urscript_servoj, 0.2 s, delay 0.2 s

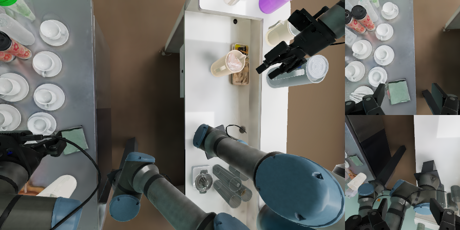R joints 45 -92 85 -44 -85 -24, 313 -358 529, -37 48 -79, -44 -84 -31, 76. L joints -41 -60 -125 -74 75 68, 365 382 428, 33 -4 -94, -34 -94 -8, 81. Camera 353 87 972, -13 -20 -97, -33 -92 23
servoj([0.7896, -1.6086, 1.4878, -0.7702, -1.4841, -0.4242]) # right
rq_move(35) # right
servoj([-0.7117, -1.0396, -2.1871, -1.2861, 1.3166, 1.1852]) # left
rq_move(19) # left

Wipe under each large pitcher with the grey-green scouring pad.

servoj([0.9939, -1.4472, 1.6342, -0.7203, -1.3409, -0.1348]) # right
rq_move(61) # right
servoj([-0.6786, -1.1199, -2.2698, -1.1798, 1.3465, 1.3481]) # left
